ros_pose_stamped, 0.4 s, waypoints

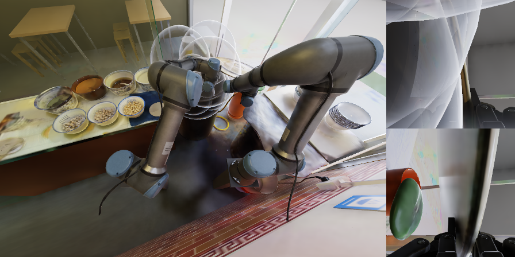R 682 -487 116, 90 -40 -17, 11 -16 98, 15. L 783 -232 143, 90 -39 -18, 12 -17 98, 14. Camera -134 -2 747, 50 -2 -86, 0 -100 2
right_pose: {position: {x: 0.6817, y: -0.4874, z: 0.1161}, orientation: {x: 0.660, y: 0.386, z: 0.378, w: 0.522}}
right_gripper: {position: 0.0148}
left_pose: {position: {x: 0.7833, y: -0.2319, z: 0.1427}, orientation: {x: 0.664, y: 0.386, z: 0.378, w: 0.516}}
left_gripper: {position: 0.0135}

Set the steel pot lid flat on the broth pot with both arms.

right_pose: {position: {x: 0.6762, y: -0.4109, z: 0.2179}, orientation: {x: 0.558, y: 0.486, z: 0.481, w: 0.471}}
right_gripper: {position: 0.0004}
left_pose: {position: {x: 0.6795, y: -0.1373, z: 0.2405}, orientation: {x: 0.594, y: 0.449, z: 0.424, w: 0.515}}
left_gripper: {position: 0.0000}
